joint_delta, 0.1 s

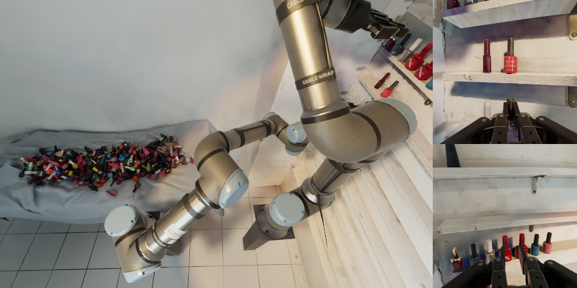R joints -70 -95 -46 -202 36 166, 326 -562 898, -25 -95 -18, -97 26 0, 24. L joints -151 -148 -48 22 76 -2, 311 -647 612, 26 -96 10, -96 -26 0, 11. Camera -188 -29 1145, 57 -4 -82, -6 -100 0

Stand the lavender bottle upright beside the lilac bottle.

R500500500500500500499 L491405675421506504489
